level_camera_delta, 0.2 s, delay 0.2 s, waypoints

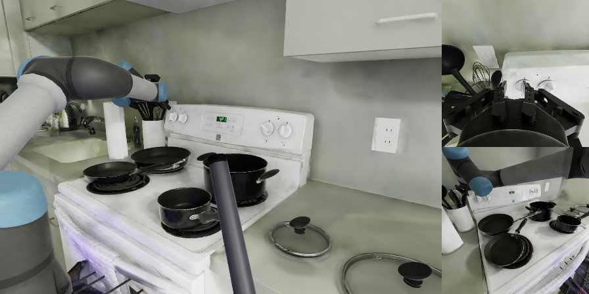R -283 120 1353, 49 62 61, 78 1 -63, 38. Camera 378, 0 24 97, 100 0 0

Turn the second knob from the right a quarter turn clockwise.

R498501502499500499501
